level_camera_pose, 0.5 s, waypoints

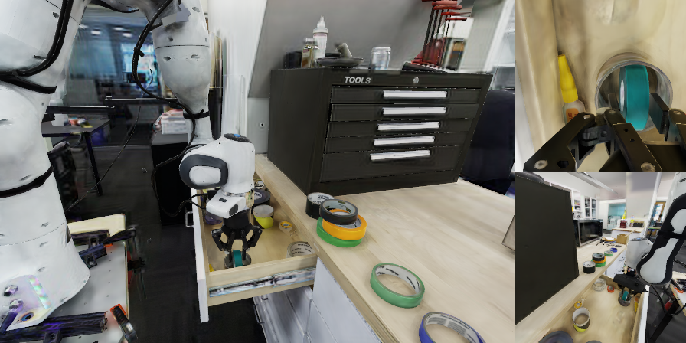R -45 480 578, -1 100 -1, 97 1 22, 31. Camera 388, 1 36 93, 100 -2 0
R489620394499600499597501522031

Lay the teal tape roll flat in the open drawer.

R489619395499600500597501522001
